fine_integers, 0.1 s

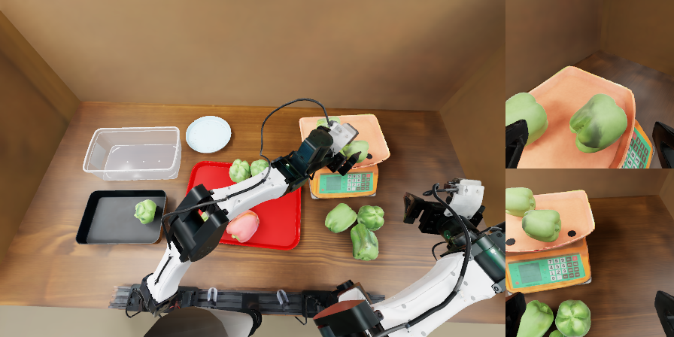R 229 -430 282, 84 -7 -54, -8 -100 0, 95. L 415 -267 243, 59 -76 -26, -79 -61 1, 95. Camera -4 -12 845, 48 2 -88, 3 -100 0
22934,-42955,28201,27192,-1150,14944,9514,41488,-26728,24298,19245,-9299,14648,9452

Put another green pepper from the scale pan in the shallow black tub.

22946,-42930,28218,27197,-1130,14976,9600,41084,-27595,22818,19472,-9532,14517,9564
